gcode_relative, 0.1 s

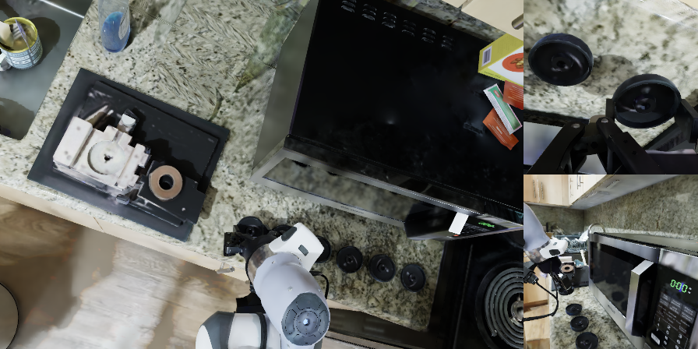R 545 -9 62, 45 0 -89, 0 100 0, 58. Camera 452 208 1006, 21 -25 -95, -5 -97 24

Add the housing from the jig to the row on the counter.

G91 G1 X0.2 Y-0.1 Z-4.5 A0.0 B0.9 C0.0 S18.3
